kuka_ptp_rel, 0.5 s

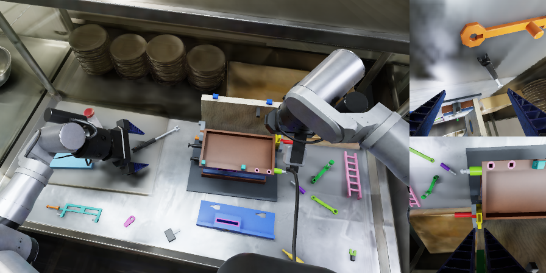R joints -118 -45 84 -69 78 -83 -41, 510 -72 218, 21 1 -98, -6 100 -1, 16. L joints -33 71 -20 -77 104 62 -13, 483 330 43, 40 -45 -80, 90 35 25, 103. Camera 95 54 851, 50 10 -86, 19 -98 0

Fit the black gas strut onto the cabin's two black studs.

R: GRIP(15.1)
L: PTP_REL {A1 -11.18, A2 0.65, A3 -11.05, A4 6.65, A5 -0.18, A6 1.70, A7 -17.37}
